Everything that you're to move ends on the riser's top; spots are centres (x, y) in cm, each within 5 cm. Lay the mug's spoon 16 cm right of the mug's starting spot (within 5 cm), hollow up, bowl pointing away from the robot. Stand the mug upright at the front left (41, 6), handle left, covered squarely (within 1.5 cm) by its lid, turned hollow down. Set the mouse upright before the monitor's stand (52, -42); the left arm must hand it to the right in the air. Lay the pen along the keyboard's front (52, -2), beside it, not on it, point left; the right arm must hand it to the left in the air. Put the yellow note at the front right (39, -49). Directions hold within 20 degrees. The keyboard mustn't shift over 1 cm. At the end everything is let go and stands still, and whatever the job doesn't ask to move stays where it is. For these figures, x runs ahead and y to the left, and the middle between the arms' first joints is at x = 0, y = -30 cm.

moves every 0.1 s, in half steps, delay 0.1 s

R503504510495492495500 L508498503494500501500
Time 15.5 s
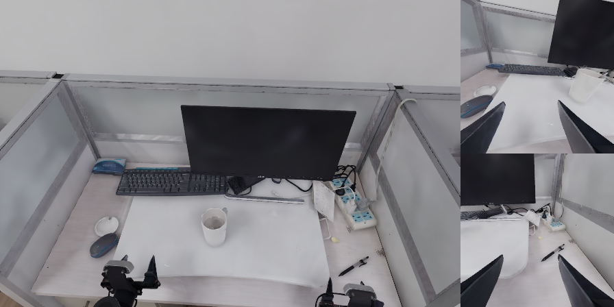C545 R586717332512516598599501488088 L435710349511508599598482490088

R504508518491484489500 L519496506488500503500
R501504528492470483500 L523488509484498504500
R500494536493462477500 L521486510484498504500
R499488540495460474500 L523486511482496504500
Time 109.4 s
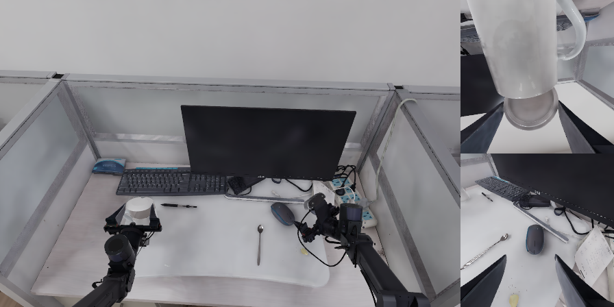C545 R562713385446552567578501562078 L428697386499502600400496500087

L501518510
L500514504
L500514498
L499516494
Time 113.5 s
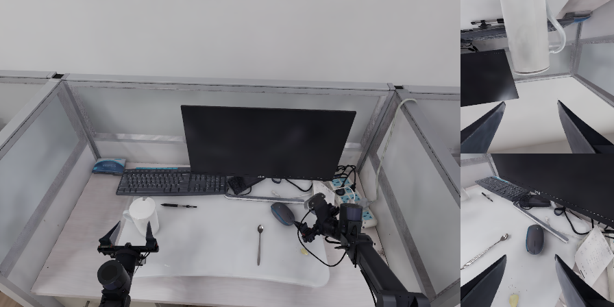C545 R562713385446552567578501562078 L428695368499499600400496499088

L502512496
L500510500
L500506500
L500504500
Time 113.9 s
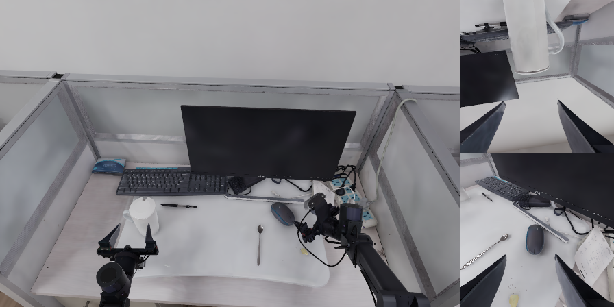C545 R562713385446552567578501562078 L428696368499500600400496499088

L500504500
L500504502
L502502502
L502498500
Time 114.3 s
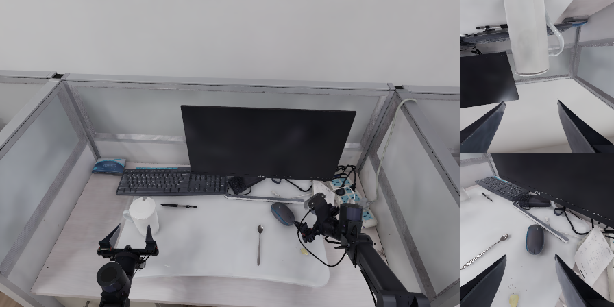C545 R562713385446552567578501562078 L428697368499501600400496499088

hold
hold
hold
hold
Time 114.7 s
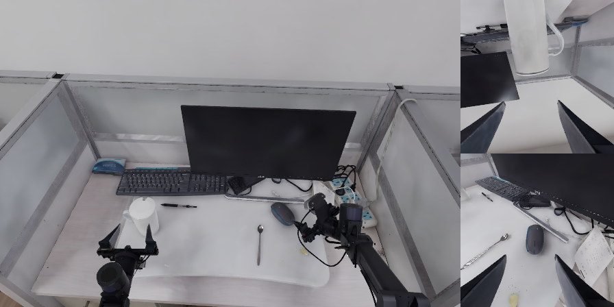C545 R562713385446552567578501562078 L428697368499501600400496499088

hold
hold
hold
hold
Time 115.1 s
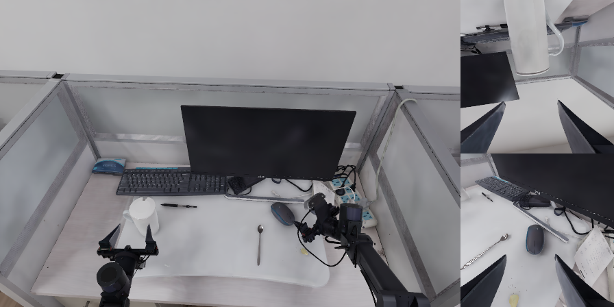C545 R562713385446552567578501562078 L428697368499501600400496499088

hold
hold
hold
hold
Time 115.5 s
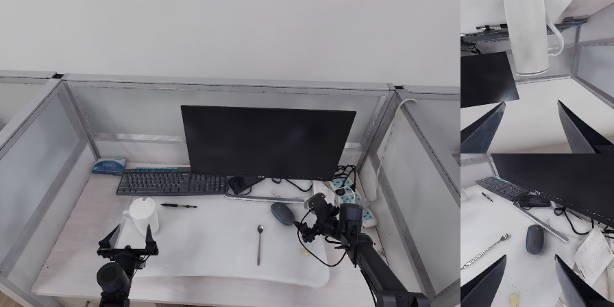C545 R562713385446552567578501562078 L428697368499501600400496499088

hold
hold
hold
hold
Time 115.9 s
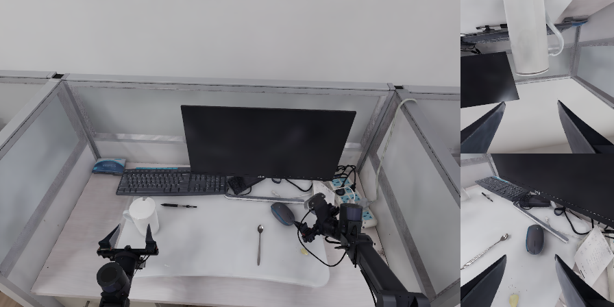C545 R562713385446552567578501562078 L428697368499501600400496499088

done
